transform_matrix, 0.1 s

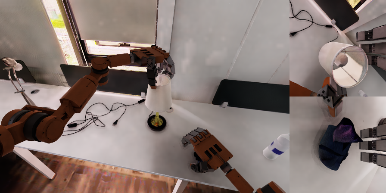R 437 -269 30, 0 -2 -100, -93 38 0, 83, tips -134 -42 139, -186 -135 128, -163 -166 126, -138 -192 113. L 680 -61 372, -22 9 -97, 95 -22 -24, 80, tips -128 41 142, -187 154 120, -156 178 123, -114 188 116. Base. Camera 85 0 786, 75 0 -66, 0 -100 0
right matrix: -0.377 -0.926 -0.001 0.437 -0.926 0.377 -0.015 -0.269 0.015 -0.005 -1.000 0.030; gripper: 0.083; thumb: -0.134 -0.042 0.139; index: -0.186 -0.135 0.128; middle: -0.163 -0.166 0.126; ring: -0.138 -0.192 0.113
left matrix: 0.238 0.945 -0.224 0.680 0.971 -0.223 0.091 -0.061 0.036 -0.239 -0.970 0.372; gripper: 0.080; thumb: -0.128 0.041 0.142; index: -0.187 0.154 0.120; middle: -0.156 0.178 0.123; ring: -0.114 0.188 0.116
base: 0.000 0.000 0.000

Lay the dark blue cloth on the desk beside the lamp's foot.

right matrix: -0.377 -0.926 -0.001 0.433 -0.926 0.377 -0.015 -0.268 0.015 -0.005 -1.000 0.032; gripper: 0.099; thumb: -0.133 -0.037 0.143; index: -0.206 -0.149 0.121; middle: -0.183 -0.180 0.118; ring: -0.156 -0.206 0.106
left matrix: 0.238 0.945 -0.224 0.681 0.971 -0.223 0.090 -0.061 0.035 -0.239 -0.970 0.372; gripper: 0.079; thumb: -0.128 0.041 0.143; middle: -0.156 0.178 0.124; ring: -0.114 0.187 0.116
base: 0.000 0.000 0.001
